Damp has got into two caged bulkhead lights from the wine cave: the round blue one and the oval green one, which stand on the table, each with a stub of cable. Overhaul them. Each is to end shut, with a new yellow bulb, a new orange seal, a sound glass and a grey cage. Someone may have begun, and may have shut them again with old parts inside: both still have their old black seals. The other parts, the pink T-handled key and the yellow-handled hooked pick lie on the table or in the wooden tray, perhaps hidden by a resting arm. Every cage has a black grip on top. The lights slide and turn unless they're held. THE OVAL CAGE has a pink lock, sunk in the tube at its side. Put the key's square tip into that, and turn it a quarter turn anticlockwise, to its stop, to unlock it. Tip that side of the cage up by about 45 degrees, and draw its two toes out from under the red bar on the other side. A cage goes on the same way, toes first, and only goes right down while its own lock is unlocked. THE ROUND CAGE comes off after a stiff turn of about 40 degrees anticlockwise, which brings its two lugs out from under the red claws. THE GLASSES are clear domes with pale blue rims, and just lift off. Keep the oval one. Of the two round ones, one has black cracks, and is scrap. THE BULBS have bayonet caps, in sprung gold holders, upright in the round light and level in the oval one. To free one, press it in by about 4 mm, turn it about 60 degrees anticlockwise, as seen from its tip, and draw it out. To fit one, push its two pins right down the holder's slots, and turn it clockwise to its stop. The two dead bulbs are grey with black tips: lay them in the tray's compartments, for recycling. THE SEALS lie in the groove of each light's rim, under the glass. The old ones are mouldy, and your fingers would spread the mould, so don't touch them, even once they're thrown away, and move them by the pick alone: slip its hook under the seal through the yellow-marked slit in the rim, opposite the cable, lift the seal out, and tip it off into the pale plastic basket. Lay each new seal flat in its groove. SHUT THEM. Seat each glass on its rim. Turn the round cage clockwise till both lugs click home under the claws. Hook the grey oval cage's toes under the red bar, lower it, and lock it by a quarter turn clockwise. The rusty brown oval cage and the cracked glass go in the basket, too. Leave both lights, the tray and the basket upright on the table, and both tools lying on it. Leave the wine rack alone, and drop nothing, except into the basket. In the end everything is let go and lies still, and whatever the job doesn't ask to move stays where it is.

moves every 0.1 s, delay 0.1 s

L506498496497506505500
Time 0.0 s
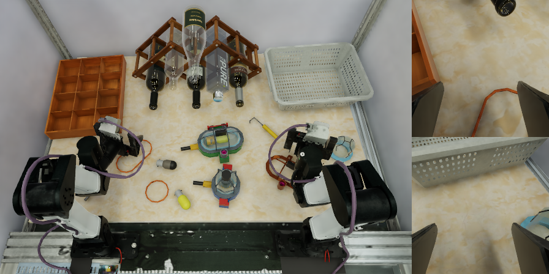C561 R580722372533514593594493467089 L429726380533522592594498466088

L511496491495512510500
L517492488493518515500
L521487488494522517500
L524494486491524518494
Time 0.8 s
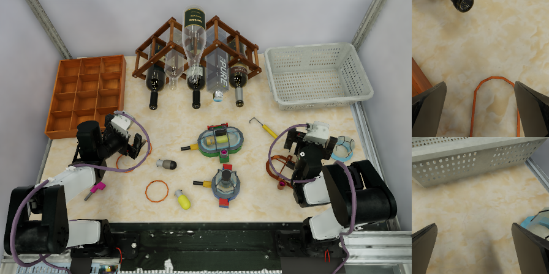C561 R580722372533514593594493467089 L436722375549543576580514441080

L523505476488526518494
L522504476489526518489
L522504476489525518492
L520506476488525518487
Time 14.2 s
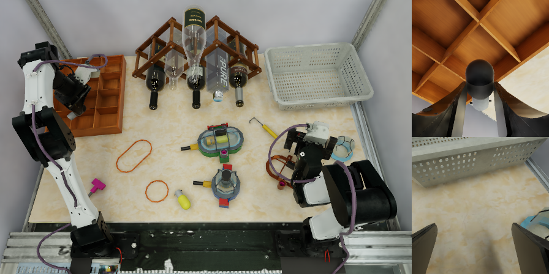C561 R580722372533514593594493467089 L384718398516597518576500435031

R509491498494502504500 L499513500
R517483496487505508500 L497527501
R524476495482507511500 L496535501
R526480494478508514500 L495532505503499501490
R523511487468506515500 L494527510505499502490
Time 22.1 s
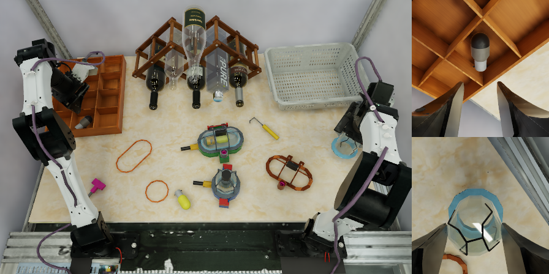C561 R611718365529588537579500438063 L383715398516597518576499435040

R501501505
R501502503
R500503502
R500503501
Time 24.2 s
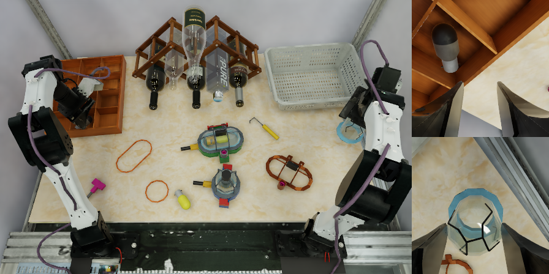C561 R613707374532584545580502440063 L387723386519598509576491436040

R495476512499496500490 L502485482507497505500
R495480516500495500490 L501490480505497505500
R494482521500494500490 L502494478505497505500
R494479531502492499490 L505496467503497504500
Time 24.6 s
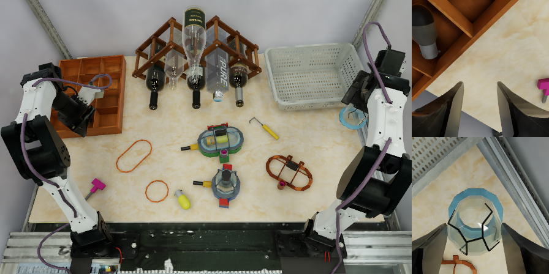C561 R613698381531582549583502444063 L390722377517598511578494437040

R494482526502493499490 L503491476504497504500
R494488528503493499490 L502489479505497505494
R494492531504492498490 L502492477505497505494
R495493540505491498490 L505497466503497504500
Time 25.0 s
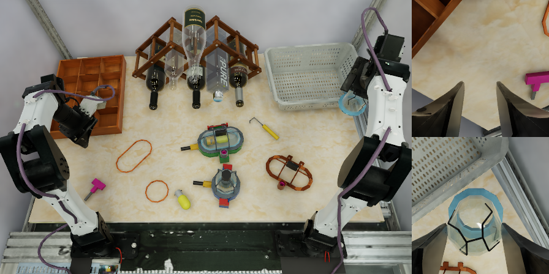C561 R613693391530579553586501449063 L392723367515598511579495439036

R495494534505492498490 L503494474503497504500
R496492538507492497490 L502493477504497504500
R497490542509492497490 L502495476504497504500
R498487551511491496490 L505500466502497504500
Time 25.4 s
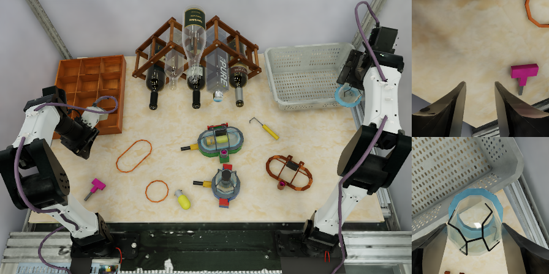C561 R612694400527578556590501455063 L395725357514598511580496440034

R498488543510492496490 L503497473502497504500
R497490543510492496490 L502496474502497504500
R496490543510491496490 L502498473502496504500
R497487552512490496490 L505502464501496504500
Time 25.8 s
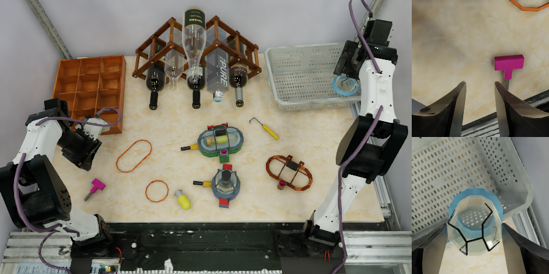C561 R612695412526574562592500461063 L398726347513599511581496441034

R497487543510492497490 L503499472501497503500
R496501536509493497490 L503499473502496504500
R496513530508493498490 L503501470501496503500
R497511524508494498490 L503503471499496503500
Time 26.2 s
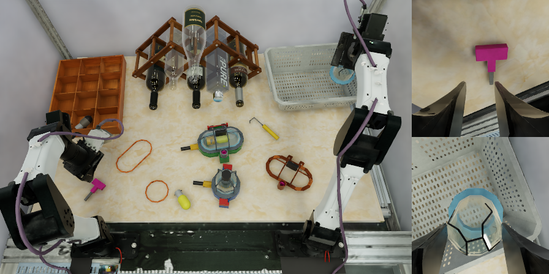C561 R612696423523570568595500468063 L400727338511599511582498442034

R497521519506496499490 L500498482500497503500
R496528512504497500490 L497495494500498502500
R496528509503498500490 L497497496
R496520508504498500490 L497497496
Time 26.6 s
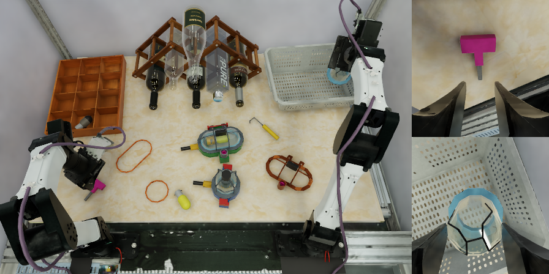C561 R613703427522568570595499470063 L401728333510599512583499444034

R496512509505498499490 L498497496
R496509509505498499490 L498497496
R496508508505498499490 L498497497
R496508507504498500490 L498497498
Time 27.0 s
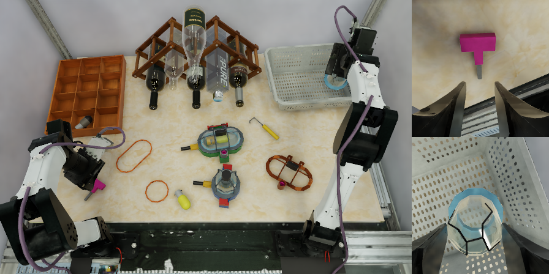C561 R612709427522568570595499470063 L401728332510599511583498444034

R497508506504498500490 L499497499
R496508505503498500490 L499498501
R497509505503498500490 L499498501
R497509504503498500490 L500499502
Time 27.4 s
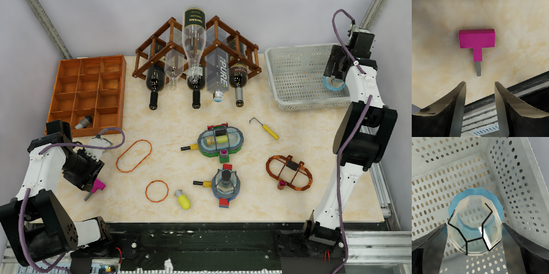C561 R612712428522567571596499471063 L401728331509599511583499445034

R497507504503498500490 L500499502
R496505504 L500499502
R497502504 L500499502
R497501504502499500516 L500499502
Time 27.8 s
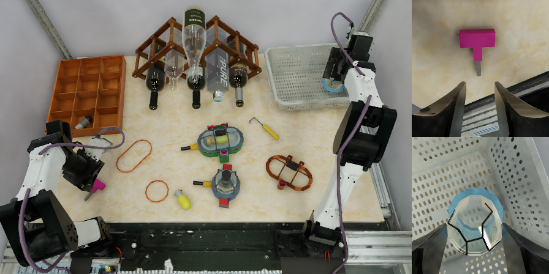C561 R612714428522567571596499471063 L401728331509599511583499445034

R497501503502499501516 L500499502
R496502503502499501516 L500499502
R496503501 L500499502
R496505499
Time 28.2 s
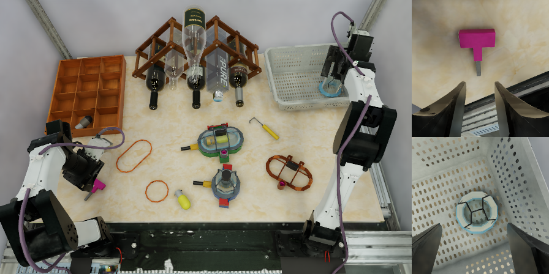C561 R613713429522564573596499471078 L401728331509599511583499445034

R496504498
R498502499
R499501499
hold
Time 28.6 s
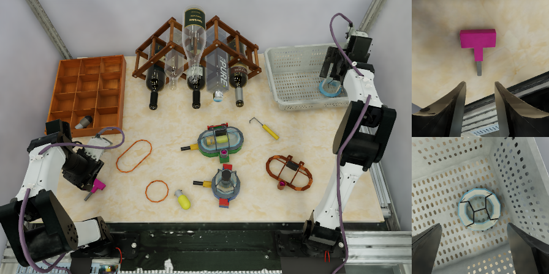C561 R612714429521565573596500472078 L400727332509599511583499445034

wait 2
R500488499 L501511503501499501500
R500478499 L502521505
R500476499 L502522505
R501468500 L503525501499499500500
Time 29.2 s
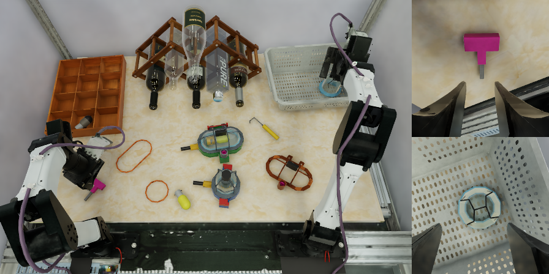C561 R611713428521566573596500472078 L400729333508599513584501446034

R500468500 L501522500
R500469499 L501521500
R500473499 L502517498
R500480498 L502517497
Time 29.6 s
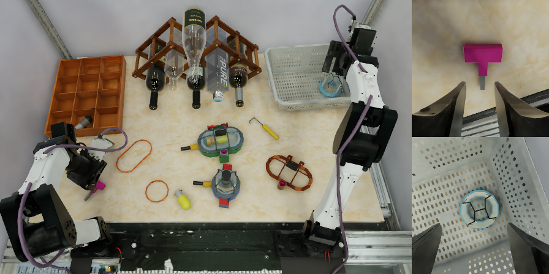C561 R612707429521565573596500472078 L401733334508599514585501447034

R499487497 L502518496
R499489497 L502519495
R500488499 L502518495497500499500
R500487499 L502516496
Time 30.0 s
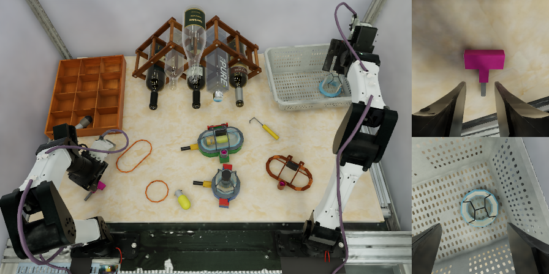C561 R612706429521566572596500472078 L401736334507599514585501447034

R500487500 L502515496
R500489501 L503516494
R500492500 L503516493
R500494500 L503514493
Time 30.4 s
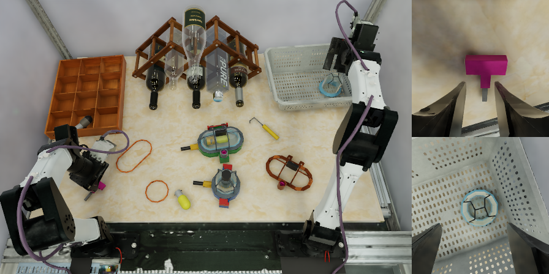C561 R612704429521566572596500472078 L400738335507599514585501447034

R500495499 L503512494
R501495500 L503510494
R501495500 L503510493
R501495500 L503510493497501500500
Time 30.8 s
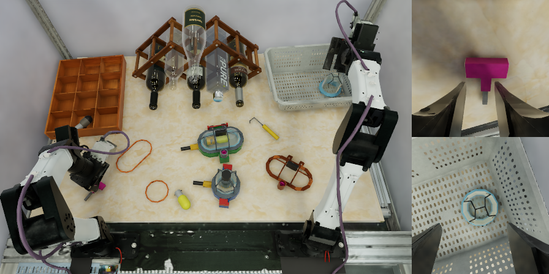C561 R611704429521566572596500472078 L400739335507599515585502447034

R501496500 L503510492497501500500
R500496500 L503508493497501500500
R501496500 L501504496
R500496500
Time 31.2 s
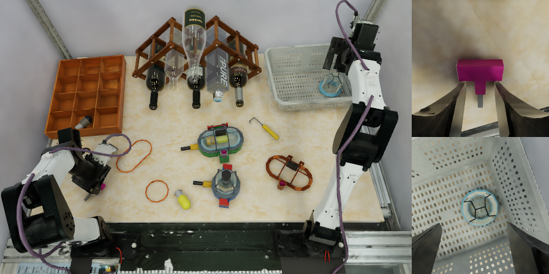C561 R611704429521566572596500472078 L401741333508599512585500447034

R500497500
hold
hold
R500502501
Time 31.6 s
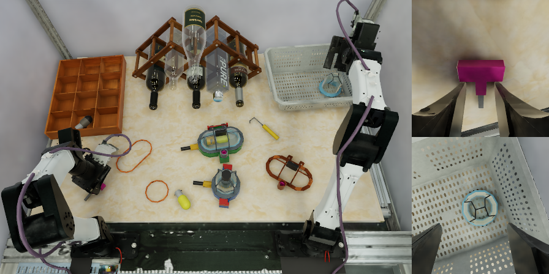C561 R611703429521565573596500472078 L401741333507599512585500447034

hold
R500502501
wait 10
R493504487498494499496 L500500500500500499466
R486506474496488499500 L500500500500500499466
R484507470495487499500 L500500501500500500478
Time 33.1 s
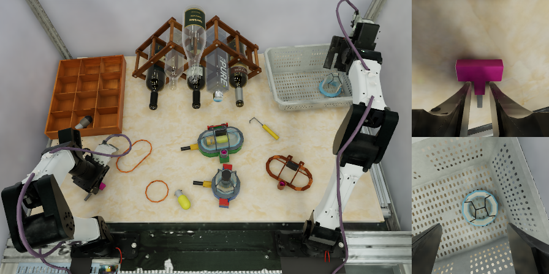C561 R611703428520566573596500473076 L401741333508599512585500447017

R481503465495483498494 L500500502501500500489
R480500464496481497494 L499500502500500500489
R480505462495481498500 L499500502501500500489
R478508460494479498494
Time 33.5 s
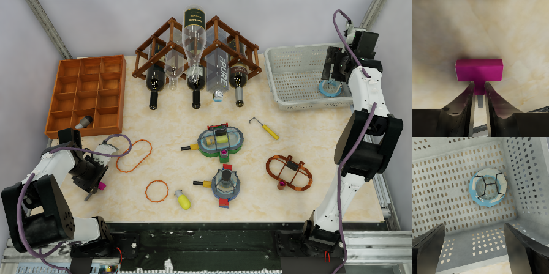C561 R605704418511569572599500486070 L401741333508599512585500447011

R477510459494478498495
R479513459493479498500
R478514455492479498494
R478514453492479498495
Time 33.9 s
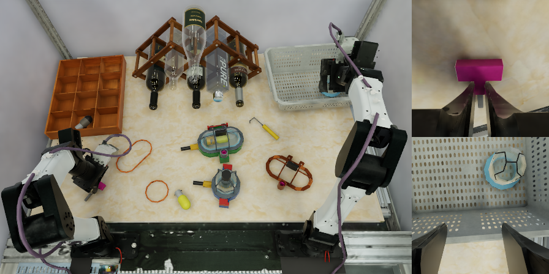C561 R598704408499570571600498503064 L401741333508599512585500447011

R479516454491480499500
R478517451490479499494 L500494501
R477517451490478500494 L500487501
R478520451490479500500 L500484501
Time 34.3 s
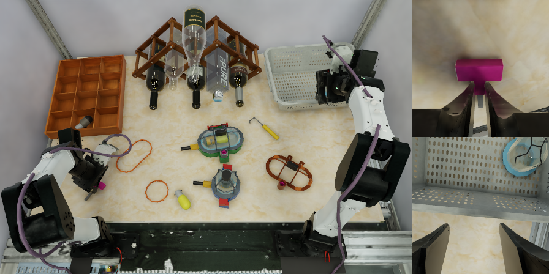C561 R592705398490573568598496520057 L401741333508599512585500447011

R476520448489479500494 L500473501
R476520447489478500495 L500463503
R477519450489480501500 L500460503
R475519448489479501494 L501470500
